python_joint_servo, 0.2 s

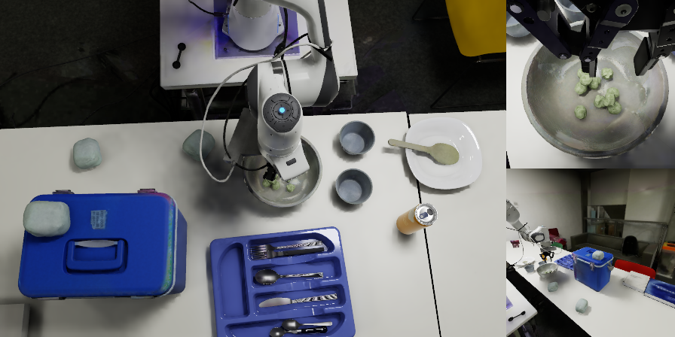R joints -6 1 12 -144 1 145 -65, 460 51 158, -2 1 -100, 95 -33 -2, 45. Camera 789 0 1248, -28 0 -96, 1 100 -1
arm.servo_j([-0.103, 0.023, 0.211, -2.509, 0.009, 2.532, -1.131])
arm.gripper.move(0.045)

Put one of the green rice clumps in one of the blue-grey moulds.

arm.servo_j([-0.084, 0.051, 0.223, -2.555, -0.029, 2.624, -1.064])
